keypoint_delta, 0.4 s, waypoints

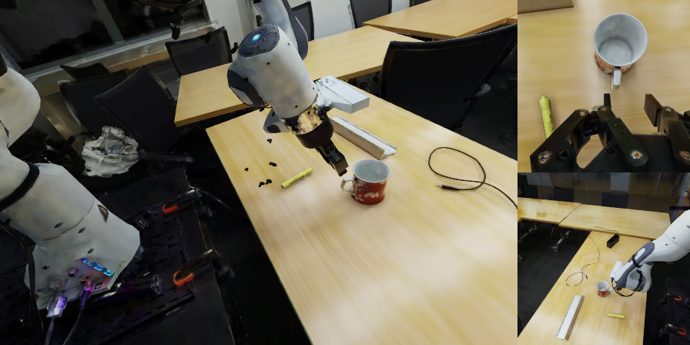R 121 404 437, 41 90 12, 30 -1 -95, 45. Camera 558, -12 67 74, 99 17 0

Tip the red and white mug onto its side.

R509508507509497494500498501
